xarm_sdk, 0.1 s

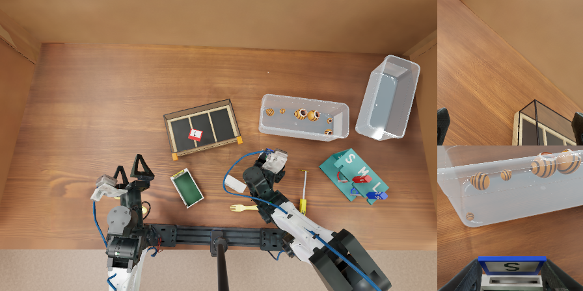R 294 -180 73, 82 -31 -48, -34 -94 1, 42. L 228 285 175, 95 25 -19, 31 -76 58, 94. Camera 156 9 862, 20 0 -98, 4 -100 0
right.set_servo_cartesian([293.7, -179.8, 72.7, 179.1, -61.6, -19.3])
right.set_gripper_position(381)
left.set_servo_cartesian([228.1, 285.5, 175.4, 108.0, -52.8, 90.4])
left.set_gripper_position(850)

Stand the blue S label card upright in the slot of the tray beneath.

right.set_servo_cartesian([291.5, -180.1, 67.5, 181.4, -61.7, -21.9])
right.set_gripper_position(281)
left.set_servo_cartesian([228.0, 285.6, 175.5, 107.9, -52.8, 90.5])
